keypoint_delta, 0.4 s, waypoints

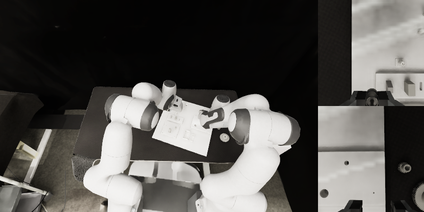R 365 1067 595, 2 100 -1, 94 -3 -35, 32. L 71 1071 715, 1 100 1, 94 -1 -34, 13. Camera 1152, 1 82 57, 100 -1 0

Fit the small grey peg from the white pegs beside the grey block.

R555515509493499503493502505 L555510507485501500509500492
